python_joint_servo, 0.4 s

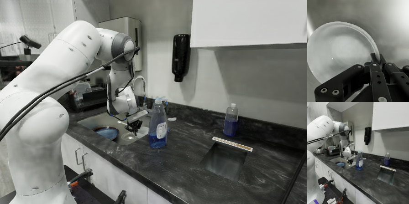R joints -1 43 17 -109 -46 153 -14, 614 183 55, 18 -9 -98, -89 40 -20, 7. Camera -118 -450 558, 80 53 -27, 56 -83 1
arm.servo_j([-0.010, 0.750, 0.305, -1.908, -0.803, 2.665, -0.248])
arm.gripper.move(0.007)

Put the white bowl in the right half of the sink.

arm.servo_j([0.000, 0.783, 0.290, -1.883, -0.820, 2.687, -0.254])
arm.gripper.move(0.000)
